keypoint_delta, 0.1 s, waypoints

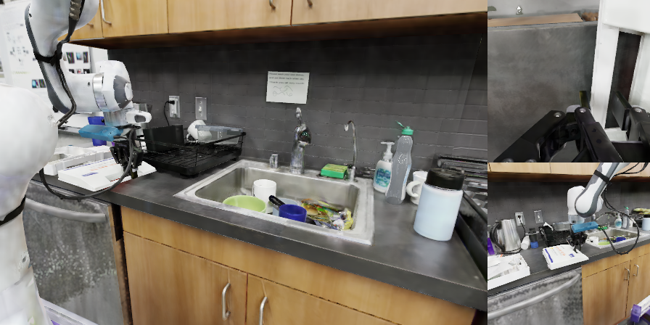R -360 282 813, 6 100 7, -87 1 49, 29. Camera 320, 1 27 96, 100 -3 0

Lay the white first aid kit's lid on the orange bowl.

R499450500494500502502499499
